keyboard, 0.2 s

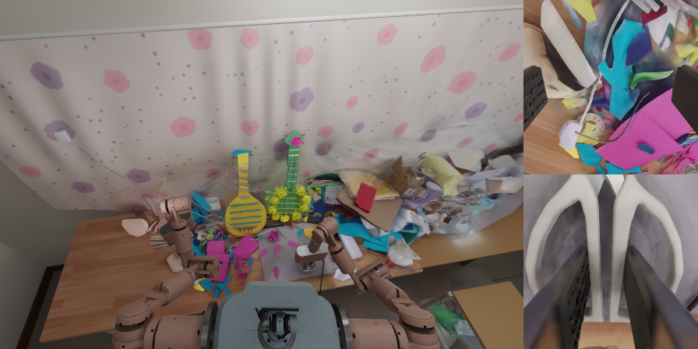R 236 1252 452, 1 100 1, 99 -1 15, 19. L -364 1147 529, 2 100 4, 75 -4 66, 82. Camera 1279, 0 77 64, 100 0 0

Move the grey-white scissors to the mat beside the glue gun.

R> e21 x11
